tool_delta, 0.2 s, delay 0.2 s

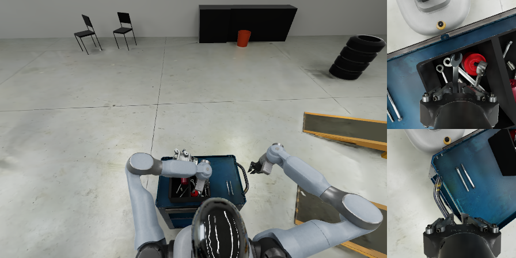R 375 992 505, -20 97 14, -86 -24 44, 17. L 56 1101 441, 3 100 7, -95 0 30, 14. Camera 1158, 0 74 68, 100 1 0

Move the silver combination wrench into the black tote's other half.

R500500500500500500501 L500499503500500500510
